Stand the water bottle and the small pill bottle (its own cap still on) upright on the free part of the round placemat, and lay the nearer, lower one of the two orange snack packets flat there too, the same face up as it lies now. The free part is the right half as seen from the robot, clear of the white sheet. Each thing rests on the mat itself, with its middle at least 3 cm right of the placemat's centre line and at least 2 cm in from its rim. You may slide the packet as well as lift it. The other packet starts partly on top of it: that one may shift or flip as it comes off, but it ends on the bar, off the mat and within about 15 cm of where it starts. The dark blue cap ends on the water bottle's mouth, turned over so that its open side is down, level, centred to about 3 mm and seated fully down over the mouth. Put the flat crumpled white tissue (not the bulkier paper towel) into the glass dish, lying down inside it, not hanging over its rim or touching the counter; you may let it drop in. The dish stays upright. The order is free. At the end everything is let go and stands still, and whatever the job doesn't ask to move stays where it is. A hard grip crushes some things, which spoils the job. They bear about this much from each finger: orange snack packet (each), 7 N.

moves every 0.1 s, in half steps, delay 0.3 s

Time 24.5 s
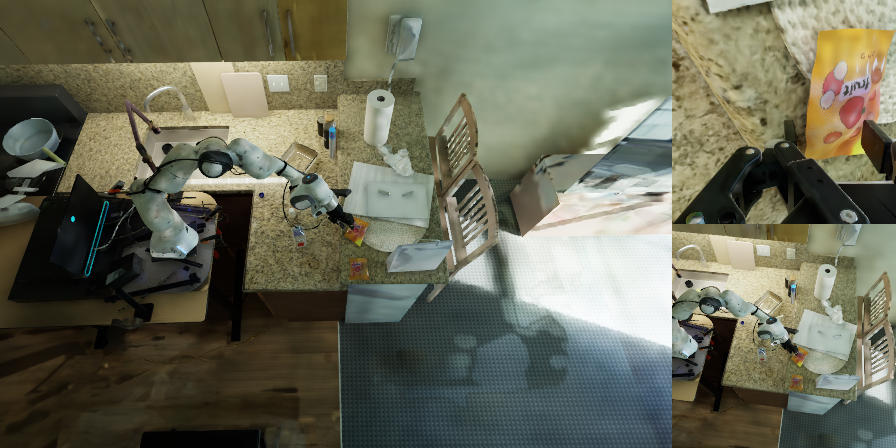C563 R519876438549584477576446464053e387771461

R572510483500492497500
R569512490498488499500
R564514496498488499500
R557514498498490499500
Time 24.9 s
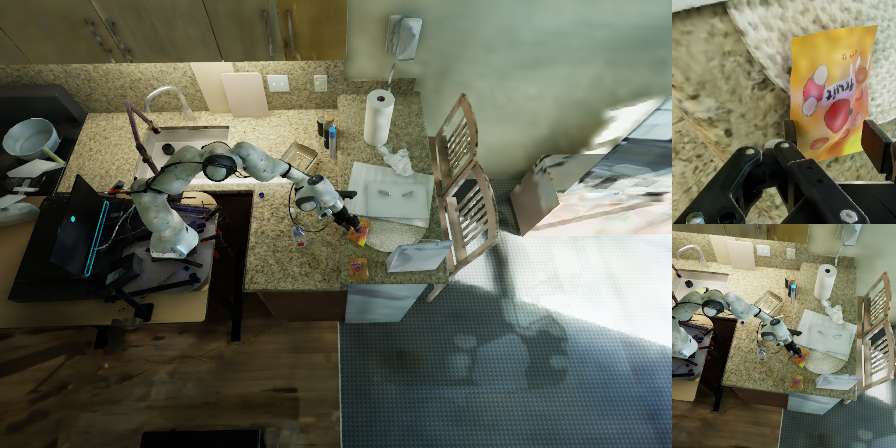C563 R526876434550583476575444464053e390776459

R544514504497492500500
R539516507497492500500
R537516506497492500500
R537516506497490500500
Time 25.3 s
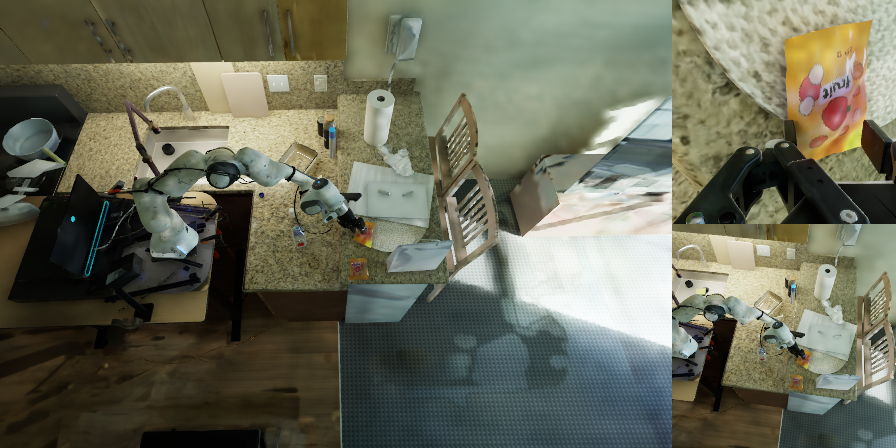C563 R532876432552583478576444467053e393779455

R538516501497490500500
R538516501499490502500
R533516502499492502500
R526516504
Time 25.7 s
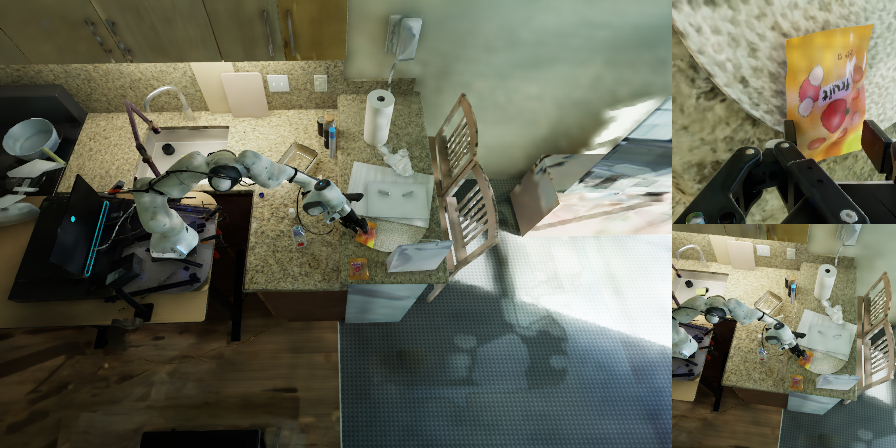C563 R534876432552583480577444469053e394781453

R522516505
R518516507
R516516509
R516516509
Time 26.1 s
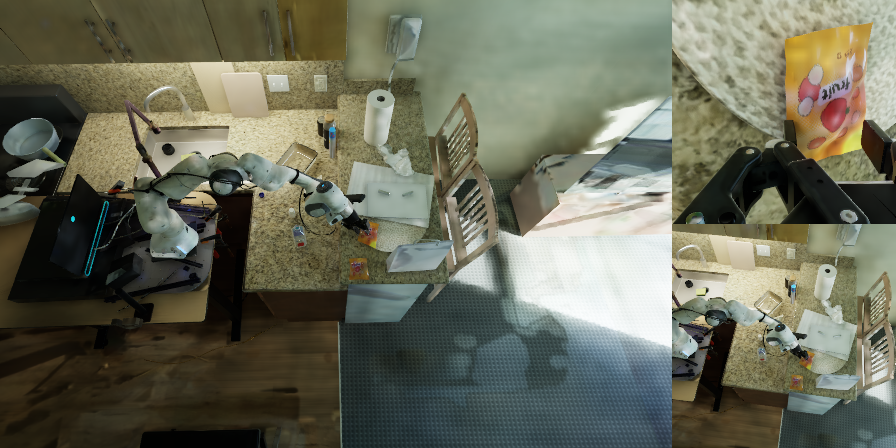C563 R536876431553583481578444471053e395782451

R515512507
R516504506
R513496503
R507498504
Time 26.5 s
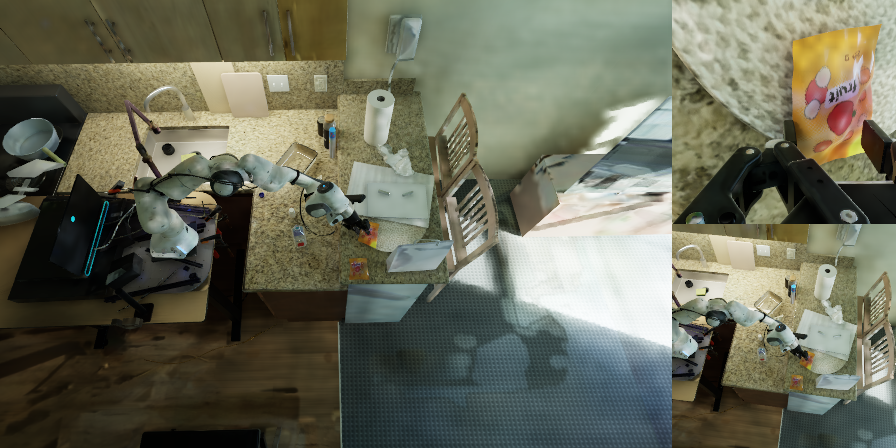C563 R537878431552584481579445472053e395784450

hold
hold
hold
hold
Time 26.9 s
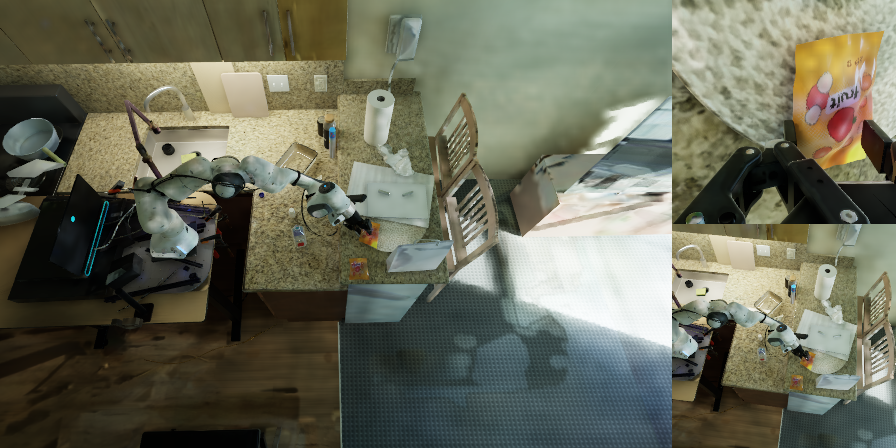C563 R539878432553583481579444473053e396786450

hold
hold
hold
hold
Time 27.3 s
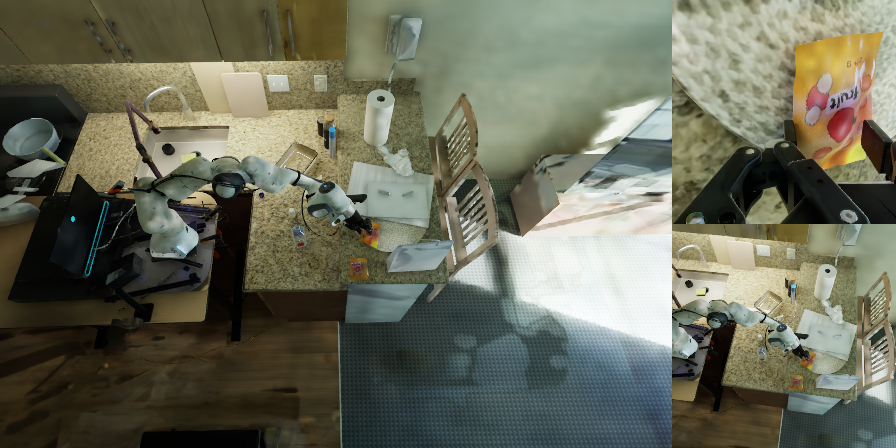C563 R539878432553583481578444472053e396786450

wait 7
R511496499498494496500
R525496498498486490500
R539494497495482485493
R551494493494480479493
R559494487494478476490
R563498485492476475500
R564500481494468474500
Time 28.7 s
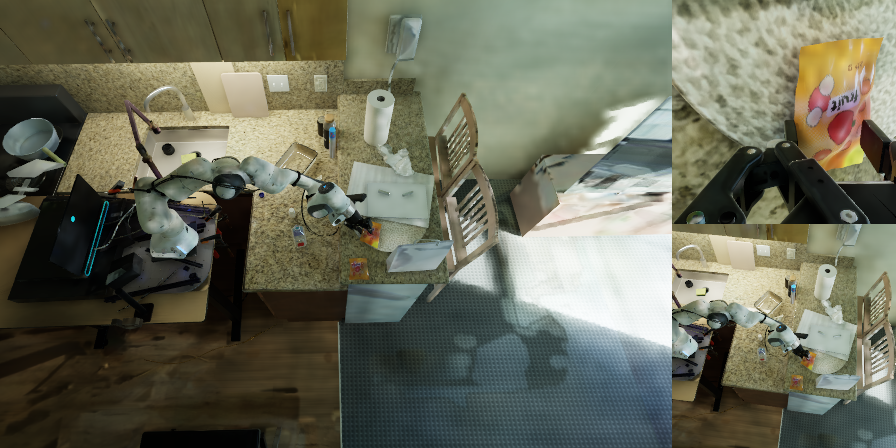C563 R541877433556581483577441477046e397787448

R562500480495464475500
R552500479497468479500
R548496475497468479495
R542494478497468479495
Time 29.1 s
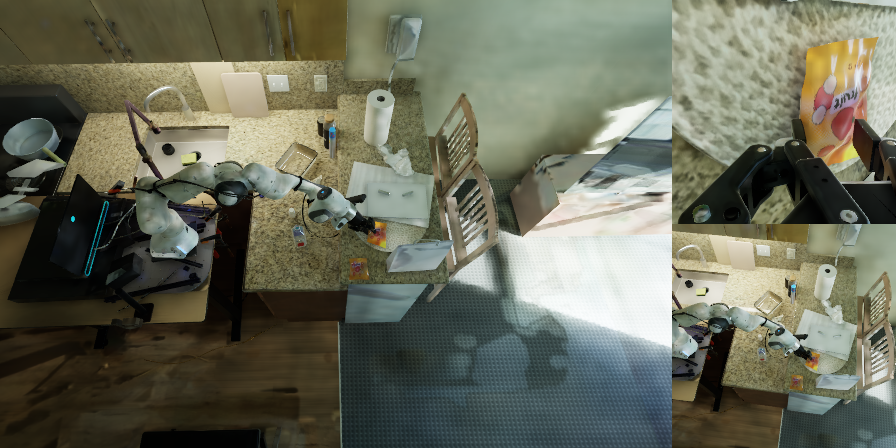C563 R547877432565575490574434487042e399791443

R538496483497468479500
R535498480497470479500
R535500477497472479500
R534502476498472477500
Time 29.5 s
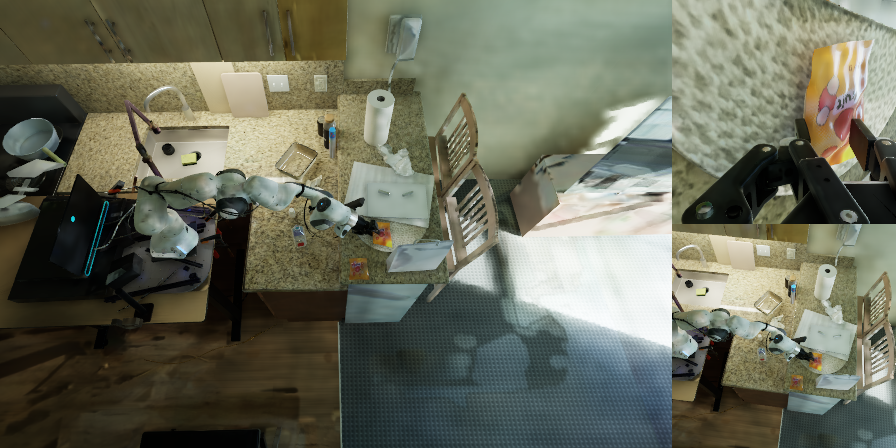C563 R551877431571571501571429498037e400794433

R528504477497480482500
R522506474497488485500
R517508477495496488500
R513508488495498490500
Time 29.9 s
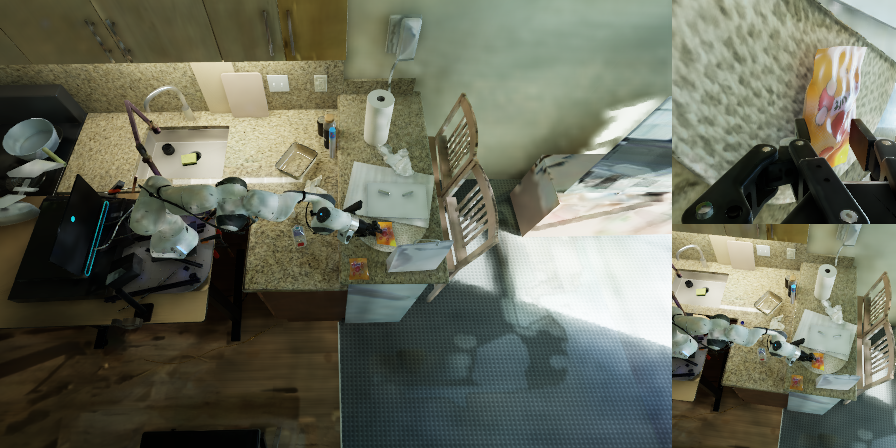C563 R554876430574566512566425507037e401798424

R509508492497500492500
R509510492497500492500
R507510492497500495500
R504508493
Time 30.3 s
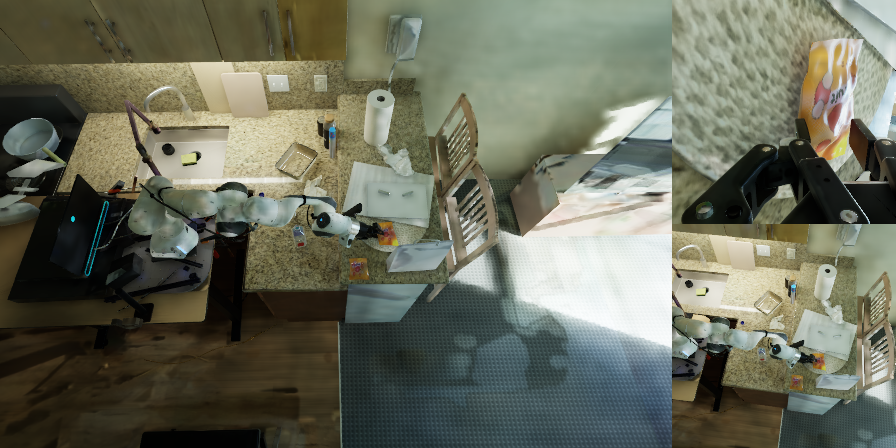C563 R555876429575564513564424509037e401801422

R504504495
hold
hold
hold
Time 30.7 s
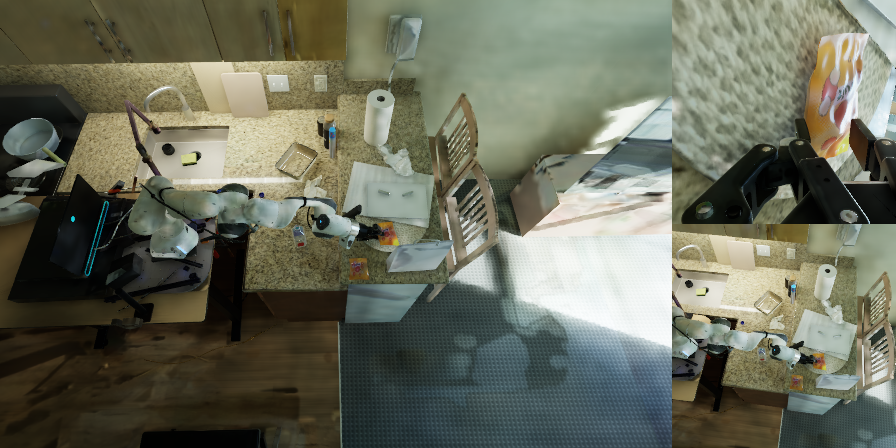C563 R556877428577563512562422510037e401804422

hold
hold
hold
hold
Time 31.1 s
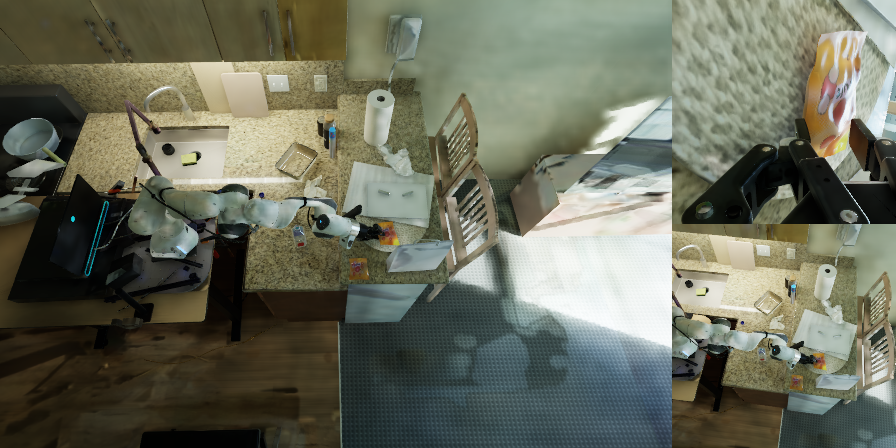C563 R556877428577562512561422510037e401805422

R468466491491500511525
R439430485482500518525
R410422486478500526523
R384424488478502529514
R365444485480504533505
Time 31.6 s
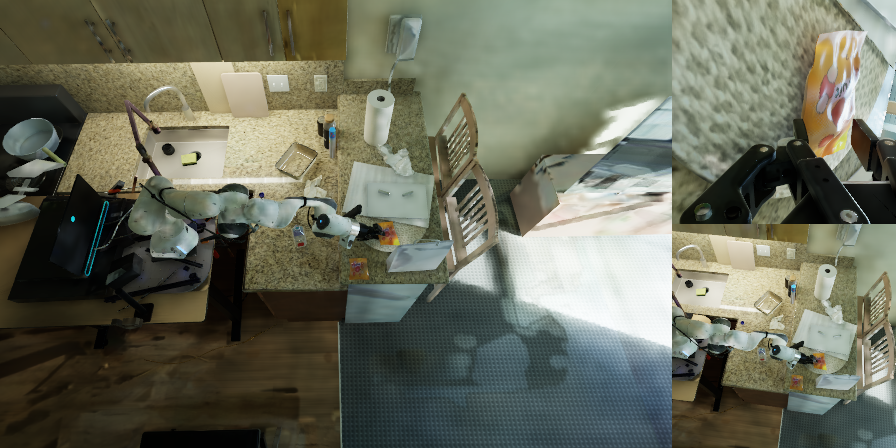C563 R556875428577563511562423514048e400799423

R377472481487506528500
R370488483487506528500
R366494488487506528500
R356496493485506530500
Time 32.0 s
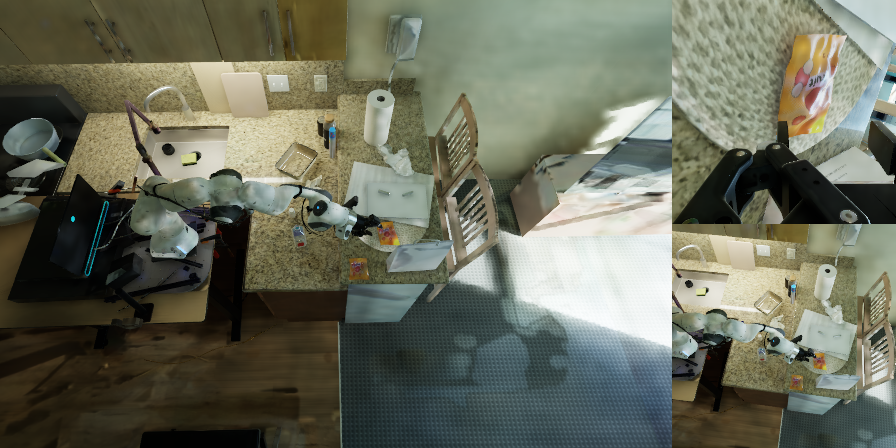C563 R547864429571570504567430524063e398781427

R378492495490506523500
R374488497489506522500
R370486494488506524500
R361486494484506525500
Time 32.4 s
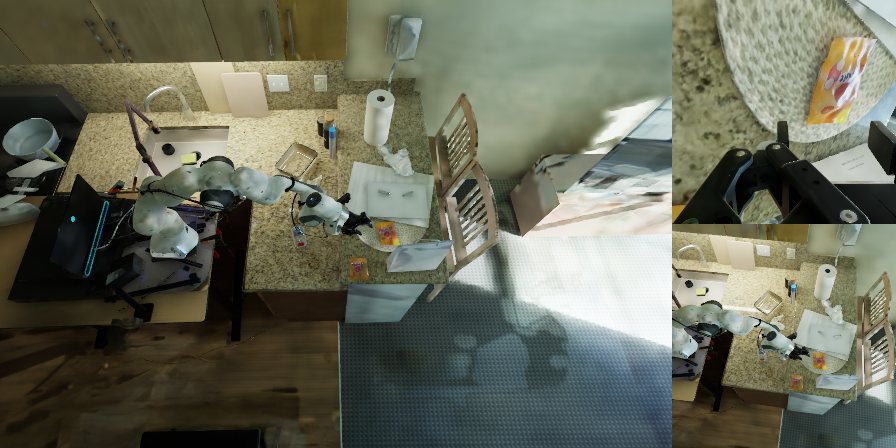C563 R535863429565576498573438529063e393768433

R380488495487504521500
R376488497487504521500
R370488494486504522500
R361488494484506525500
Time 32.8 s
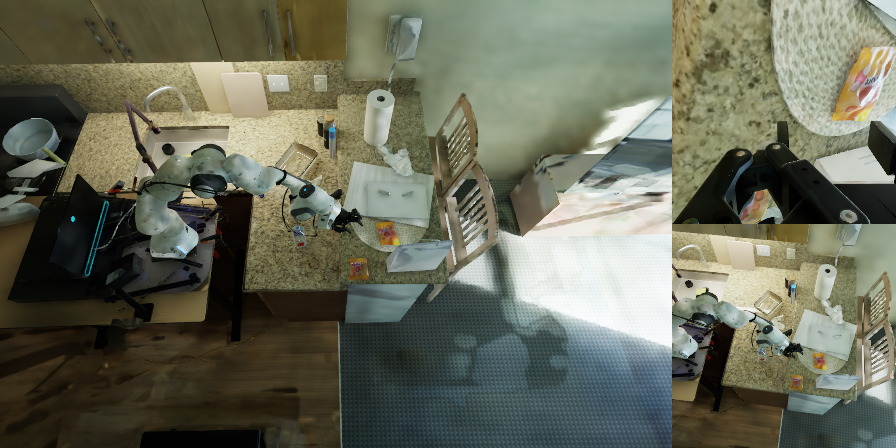C563 R523861430559581492578447533063e386758440

R380490495487506521500
R376488497489506519500
R373488494487504521500
R362490492485504524500
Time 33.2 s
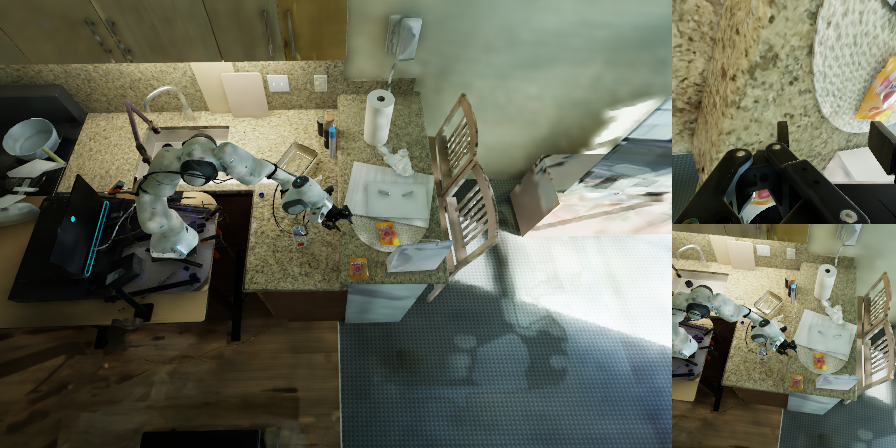C563 R511859432552584485582456537063e379751446

R382492494490504521500
R379490497490504521500
R375490496489504519500
R365490495485504521500
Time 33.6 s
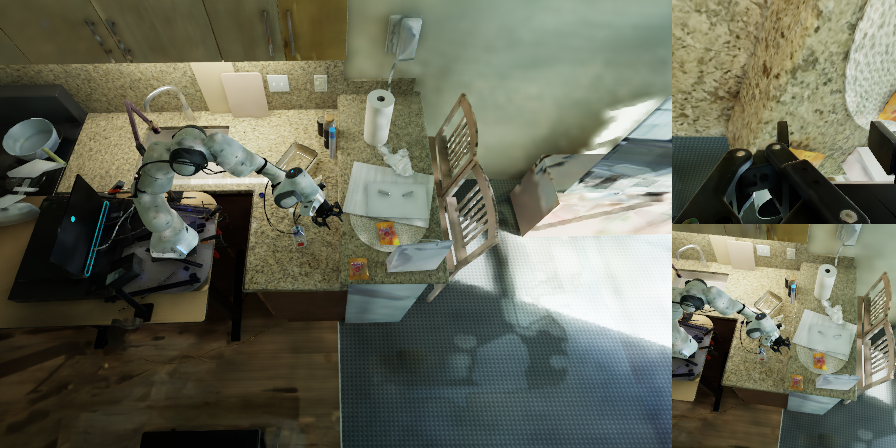C563 R500857433545586478585466540063e371745451

R385494496490504518500
R381502501490504521500
R376508497487504521500
R370510494486504522500
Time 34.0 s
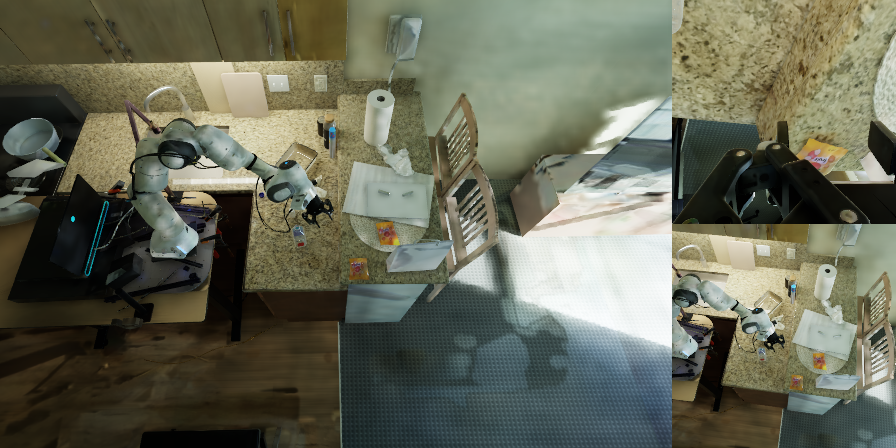C563 R488854434539587471587476543063e364740454

R388510496490504518500
R398516497493504515500
R409520493494504513500
R416524491494504513500
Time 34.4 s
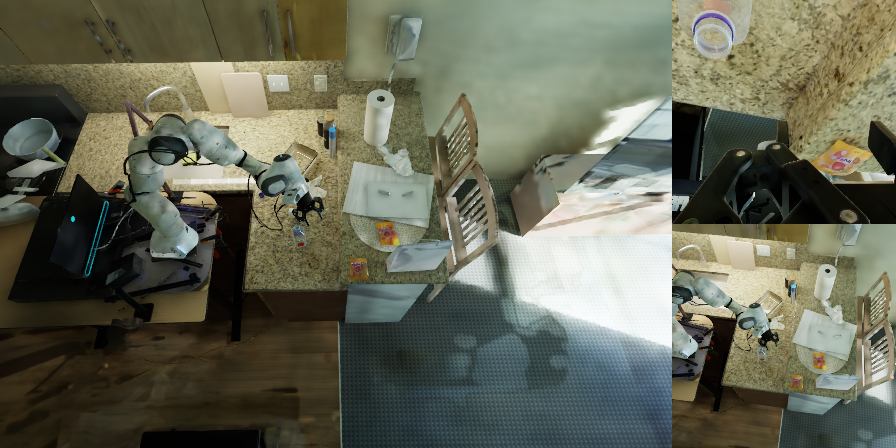C563 R476855435531588464589487544063e358736455

R423524492494504513500
R431520491494504510500
R437516491495504509500
R443514490496502507500
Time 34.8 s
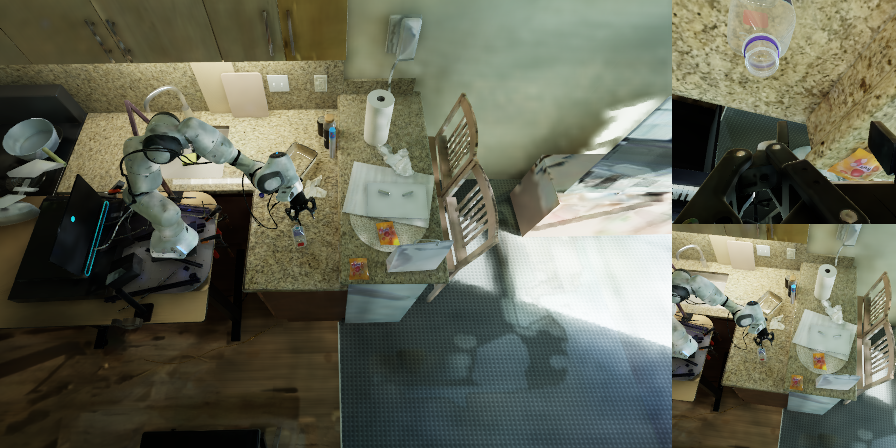C563 R468857436527588460589493544063e355734455

R444514489498502506500
R444512489499502507500
R444512489499504507500
R450510491499504507500
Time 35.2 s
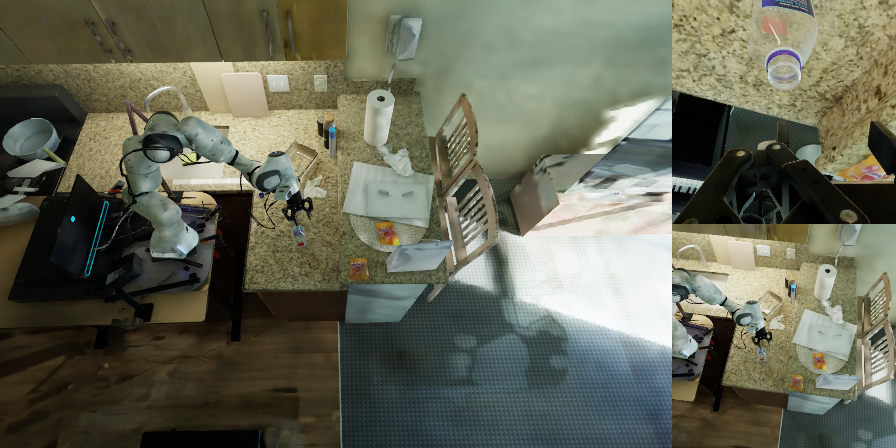C563 R465859436525587457589497545063e354734456

R455506491
R461506490
R464504490
R465504489
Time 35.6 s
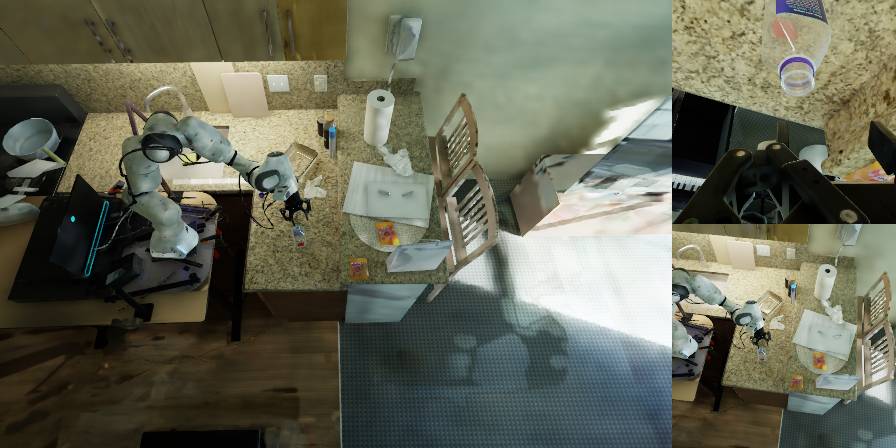C563 R462860436523587456590499545062e353734456

R465504489
R468504491
R477502496
R486500498
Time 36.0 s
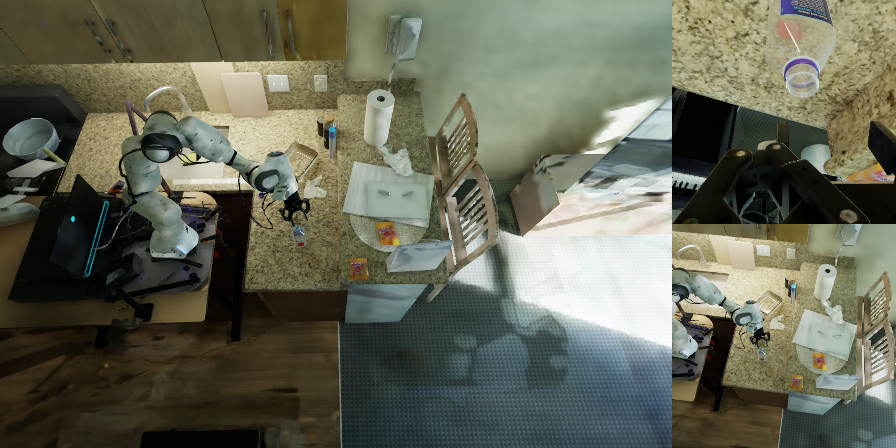C563 R461860435522587456590500544062e353733455

R496498499
hold
R506500500
R506502500
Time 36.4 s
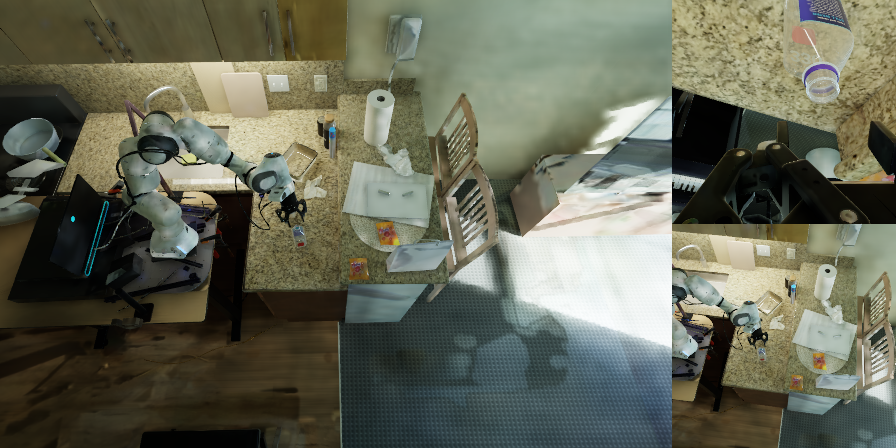C563 R457861435521588457590500543062e351732453

R506502500
R506502500
R506502500
R506502500
R506502500
R506502500
R506502500
R506502500
R506500500
R506500500
R504500501
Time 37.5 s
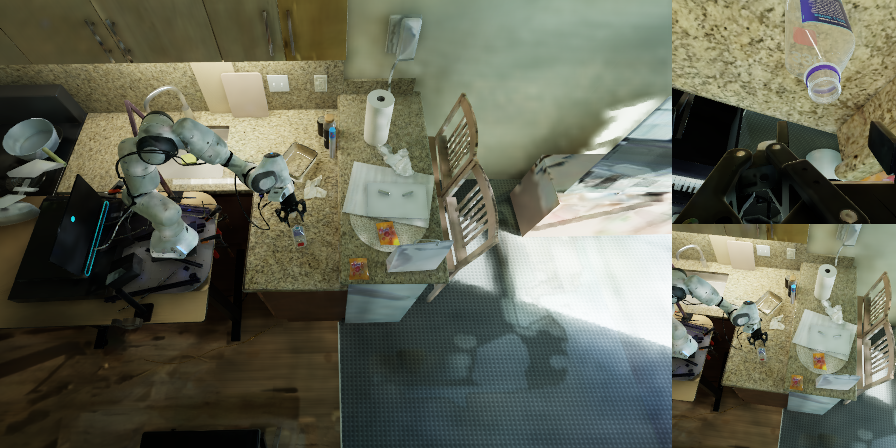C563 R457861435521588457590500543062e351732452

hold
hold
hold
hold
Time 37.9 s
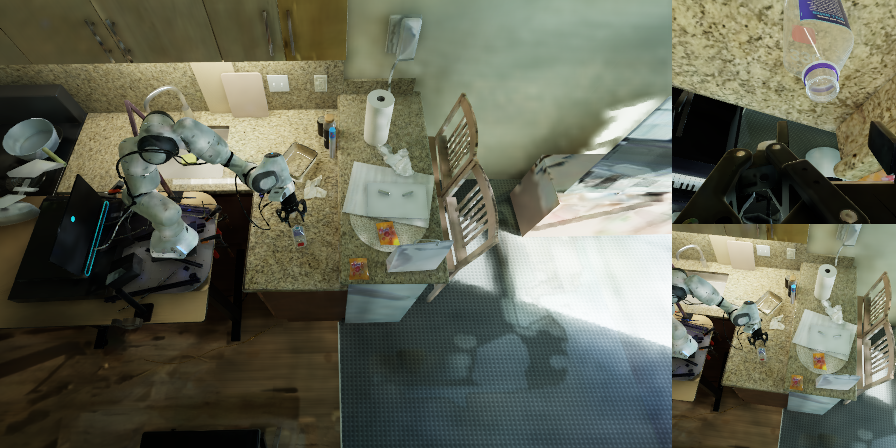C563 R458860435521587456590500543062e352732453

R497516500
R496528502
R496538502
R497542503
R499540502
R500536500
R502532501
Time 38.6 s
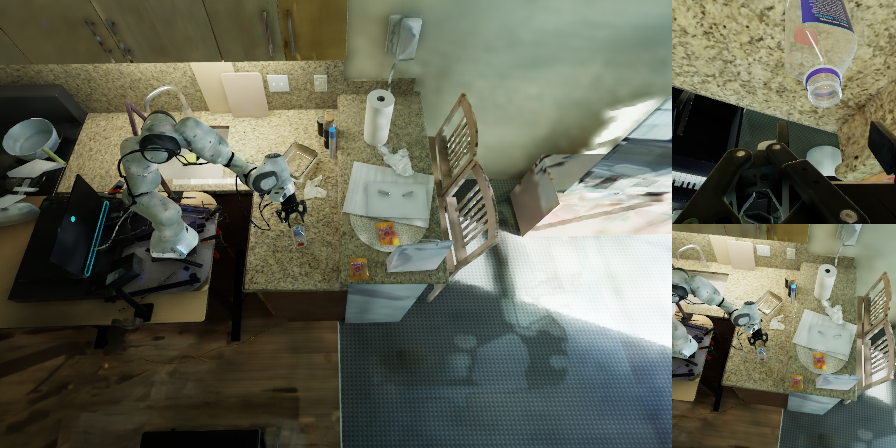C563 R457863435521587455590501543062e353734455

R500528503
R500528503
R500524503
R502518501
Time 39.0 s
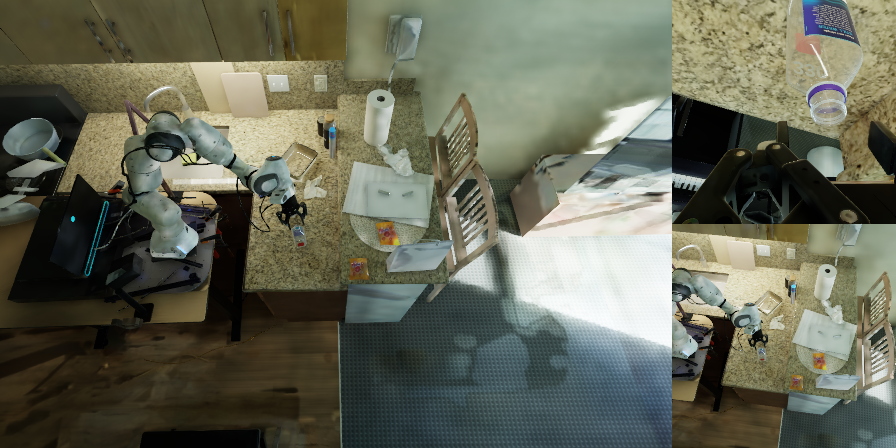C563 R457868435520587454590502543062e355736458

R502512501
R502508501505500497500
R502506504505500497500
R500506503
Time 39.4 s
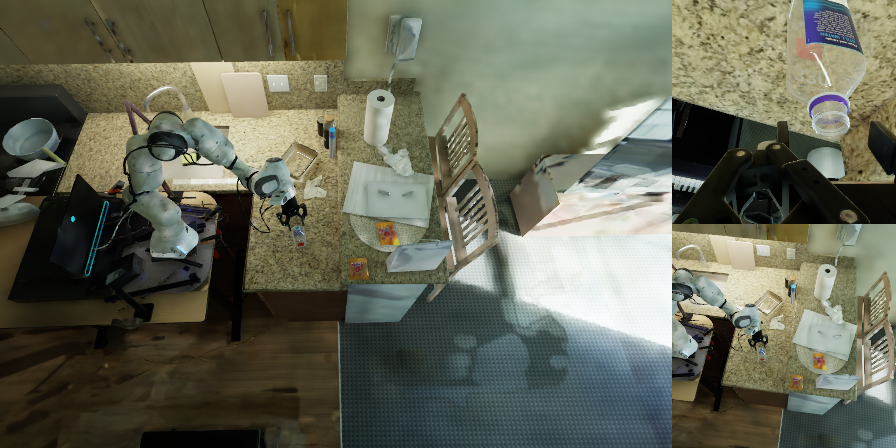C563 R457870434520587454590502543062e356737459

R499506502
R494506500
R494504500
R494502500
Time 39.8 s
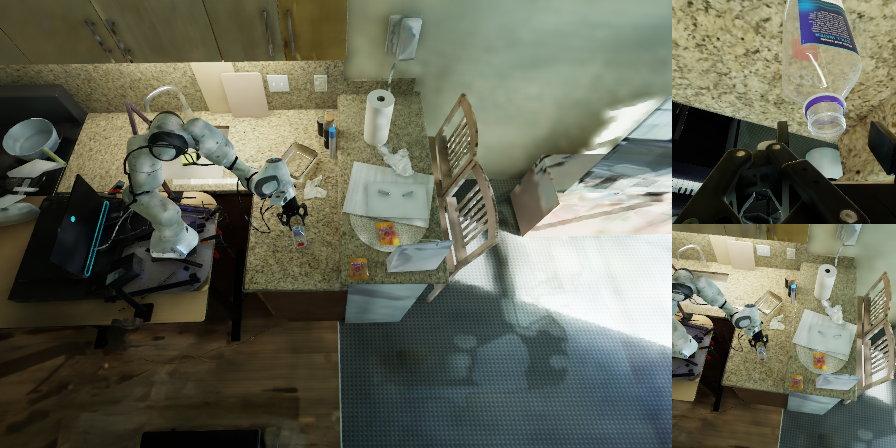C563 R458870435522587455590500543062e356737459

R496500502
hold
hold
hold
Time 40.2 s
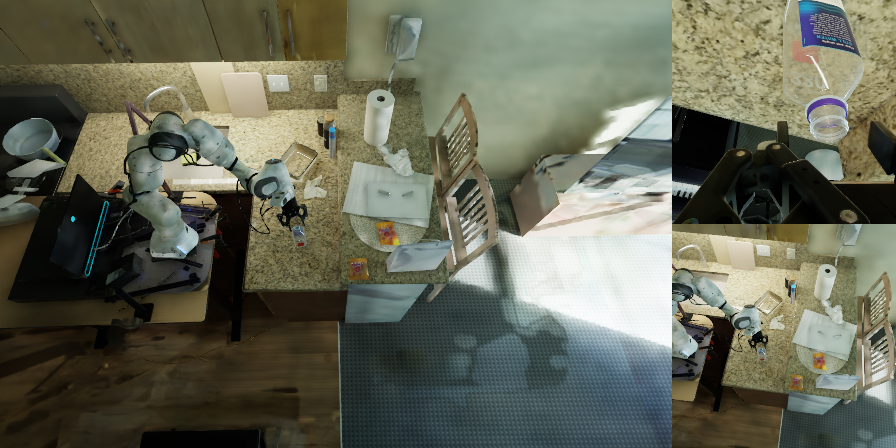C563 R457871435522587456590499543062e356737459

R499498502502500501460
R499498502502500501460
R499498502502500501460
R500496500500500500460
R500496500500498500460
